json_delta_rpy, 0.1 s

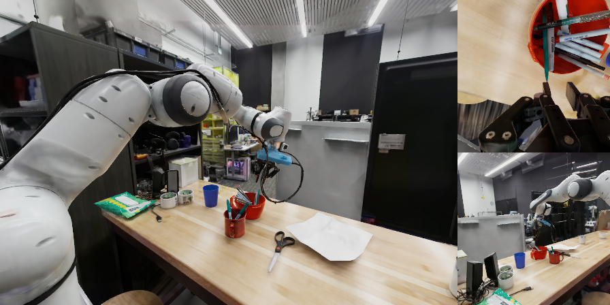R 733 -79 149, 2 28 -96, -46 86 24, 28. Camera -35 -407 447, 82 54 -19, 55 -84 -1

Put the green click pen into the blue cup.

{"arm": {"position": {"x": -0.4, "y": 0.2, "z": -0.1}, "rotation": {"roll": 0.0, "pitch": -0.3, "yaw": 0.0}, "grip": 0.31}}
